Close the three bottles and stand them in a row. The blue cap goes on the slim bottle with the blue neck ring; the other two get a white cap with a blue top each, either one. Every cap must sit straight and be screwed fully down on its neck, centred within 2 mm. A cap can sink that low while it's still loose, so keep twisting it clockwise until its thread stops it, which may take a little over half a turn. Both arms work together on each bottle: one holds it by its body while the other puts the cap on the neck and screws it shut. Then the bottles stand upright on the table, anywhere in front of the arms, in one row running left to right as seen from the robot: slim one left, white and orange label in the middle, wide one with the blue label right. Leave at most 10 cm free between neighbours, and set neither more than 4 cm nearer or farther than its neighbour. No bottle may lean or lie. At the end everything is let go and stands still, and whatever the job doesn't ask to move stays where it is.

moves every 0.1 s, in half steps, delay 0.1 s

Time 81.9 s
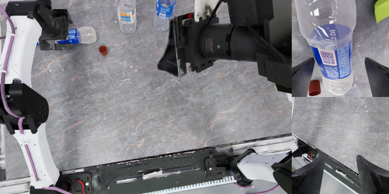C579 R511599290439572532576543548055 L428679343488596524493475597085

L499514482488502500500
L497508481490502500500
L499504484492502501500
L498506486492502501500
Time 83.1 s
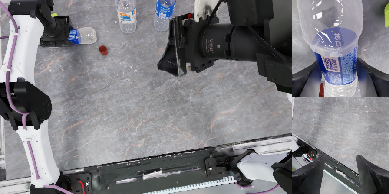C579 R511599290439572532576543548055 L428682341488597519494480598053

L501504496498500500460
L501504496
hold
L500492500502500500490
L500484502
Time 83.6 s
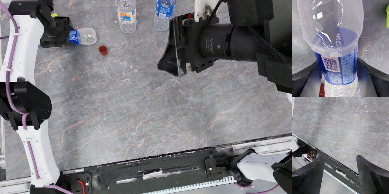C579 R511599290439572532576543548055 L428682341488598519494481598053

L498456502510500500490
L495428503516500501490
L491400517531514511490
L491372533545526522490
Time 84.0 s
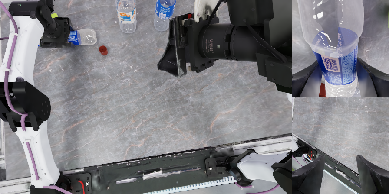C579 R511599290439572532576543548055 L428682340488598519495481598053

L495362546558540532490
L499354559567546539490
L512360565570550542490
L525368569572552544490
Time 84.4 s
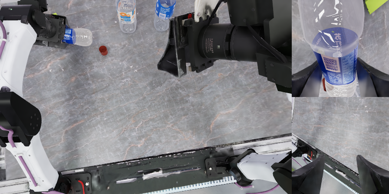C579 R511599290439572532576543548055 L426669340481591538517465592053

L533376570572554544490
L533376572572552544490
L534372575576552543490
L538366577578552543490
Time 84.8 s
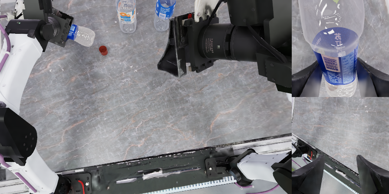C579 R511599290439572532576543548055 L431664344480577561547453575053

L543368572580552544490
L547366571582552542490
L552370565582554542490
L557370562583554540490
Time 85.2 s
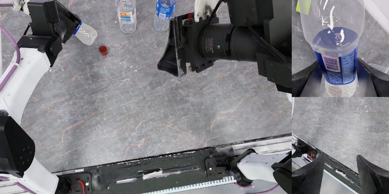C579 R511599290439572532576543548055 L436660348485558580572451549053

L559372558583556540490
L562374553585558540490
L564380545585558540490
L565390539585558540490
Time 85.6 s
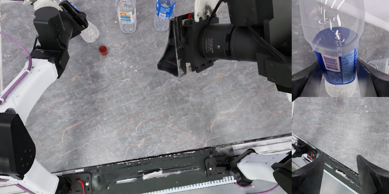C579 R511599290439572532576543548055 L441657353498536593589458518053

L564406533583558540490
L563426526580560542490
L556446517576560543490
L547454510576558543490
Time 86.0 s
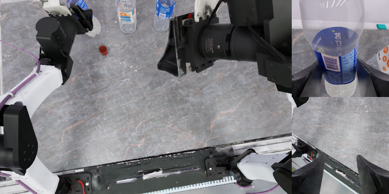C579 R511599290439572532576543548055 L449655356520513597595475484053

L531464509566546533490
L511476508557532524490
L505494505542520513490
L508508501533514507490
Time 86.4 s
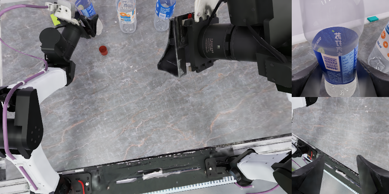C579 R511599290439572532576543548055 L451659357535501594593490466052

L510506500526510504490
L510504500522508502490
L506504499514506500490
L504502499510504500490
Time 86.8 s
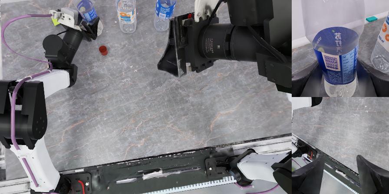C579 R511599290439572532576543548055 L452662357538492592592496461052

L504504501506504501490
L502504500
L502504500
L502504500
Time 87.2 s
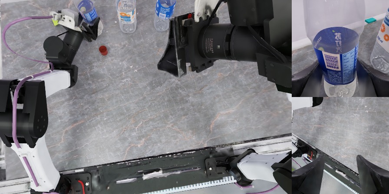C579 R511599290439572532576543548055 L452662357539491592592496461052

L502504500
L500504500
L500504502
L500504502
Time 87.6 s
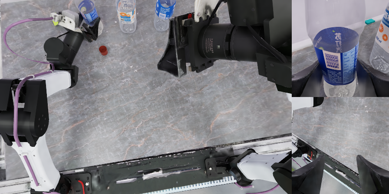C579 R511599290439572532576543548055 L453661357540489591591497460052

L498504502
L498504502
L498504502
L498504500500498500490
L499504496504498501490
L499504492508498501490
L500504490512500502490
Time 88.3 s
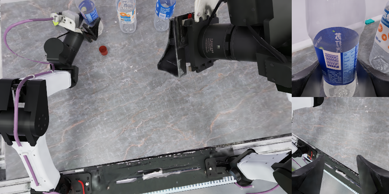C579 R511599290439572532576543548055 L453661357541488591591498459052

L500506490510500502490
L498506489506498501490
L497506491
L495506493
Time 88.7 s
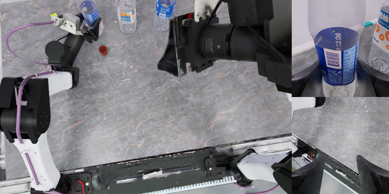C579 R511599290439572532576543548055 L453661356542484590591500458051

L495506493
L495508493
L495506493500496500535
L497508495498496500535
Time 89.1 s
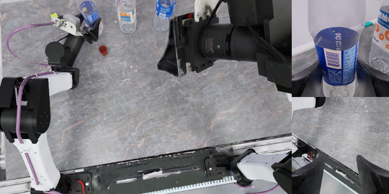C579 R511599290439572532576543548055 L453661356541483589591501458052

L498508498496498499532
L502484502
L503462505511502498500
L503456505512502498500
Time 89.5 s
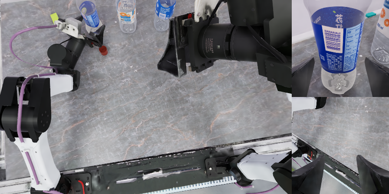C579 R511599290439572532576543548055 L452668355540490591592499460085

L503458505512502498500
L502456500510502500500
L501456494508502499500
L492446474502502502500
L485436457497502504500
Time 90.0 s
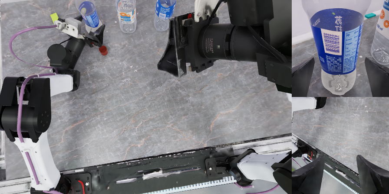C579 R511599290439572532576543548055 L452666354540489591592499460085

L477426440491502505500
L474424435489502506500
L474436425485504508500
L475452417478506509500
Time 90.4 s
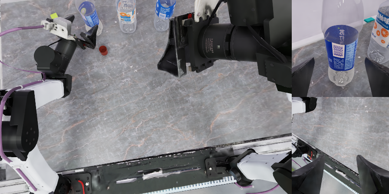C579 R511599290439572532576543548055 L447655347538491592592499462085

L478458423481506507500
L481458432485504508500
L493480454489506504500
L503506470487506504500
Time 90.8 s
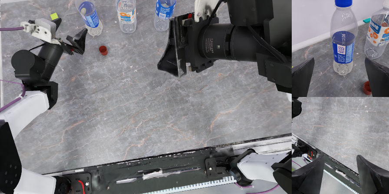C579 R511599290439572532576543548055 L442642336537495593593501463085

L507526485488506502500
L508534487488506502500
L508526489492504501500
L508522489492504501500
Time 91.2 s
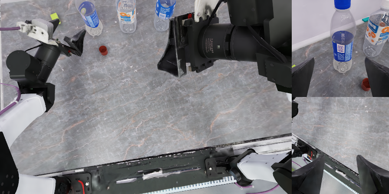C579 R511599290439572532576543548055 L442643335538498592592501462085

L506518491494504501500
L505510495
L503502496
hold
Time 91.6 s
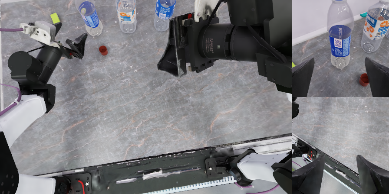C579 R511599290439572532576543548055 L443645334540501592592500460085

hold
hold
L498496502
hold
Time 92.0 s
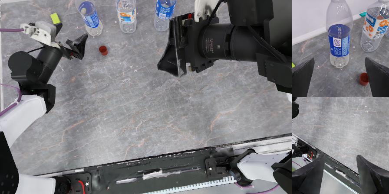C579 R511599290439572532576543548055 L443646334540501592592500460085

L500496502
hold
hold
hold
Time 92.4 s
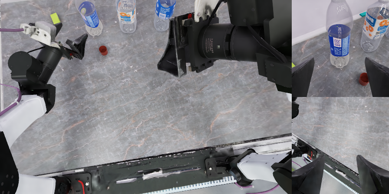C579 R511599290439572532576543548055 L443646334540501592592500460085

hold
hold
hold
hold
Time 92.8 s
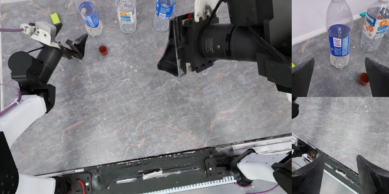C579 R511599290439572532576543548055 L443646334540501592592500460085

hold
hold
hold
hold
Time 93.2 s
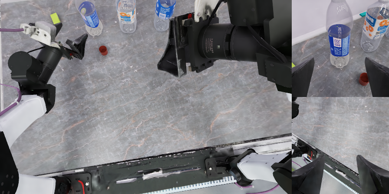C579 R511599290439572532576543548055 L443646334540501592592500460085

done
